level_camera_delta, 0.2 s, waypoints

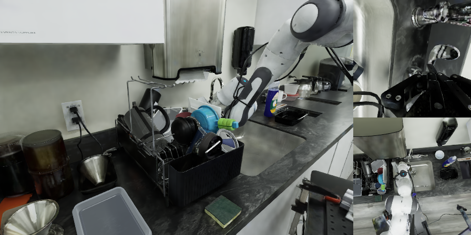R 107 373 969, -51 69 51, -51 -72 47, 0. Camera 446, 0 35 94, 100 1 0

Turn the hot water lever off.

R488504511498502501500
